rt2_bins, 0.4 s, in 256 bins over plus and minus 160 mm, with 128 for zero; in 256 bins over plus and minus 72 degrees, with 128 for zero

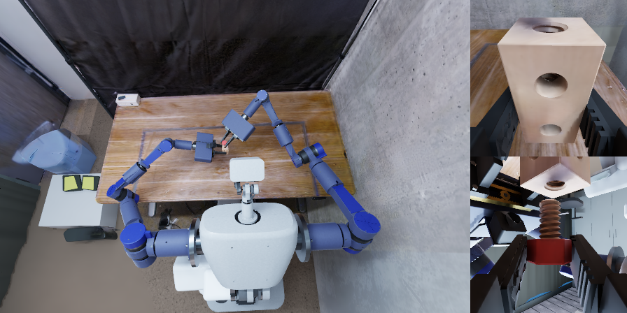R 455 80 258, -61 66 -44, -74 -68 1, 24. L 448 91 182, -6 -96 -26, -100 6 0, 29. Camera -22 38 1186, 39 0 -92, -4 -100 -1

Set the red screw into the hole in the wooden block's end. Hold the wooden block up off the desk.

0 128 128 128 128 128 128 228 130 129 136 128 128 128 209
